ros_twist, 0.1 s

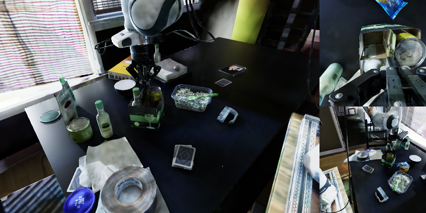R 605 70 190, 0 -1 -100, -91 -41 1, 3. Camera 191 500 525, 51 -63 -59, -79 -61 -3

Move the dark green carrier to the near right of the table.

twist: {linear: {x: 0.020, y: -0.039, z: 0.180}, angular: {x: 0.00, y: 0.00, z: 0.00}}
gripper: {position: 0.000}
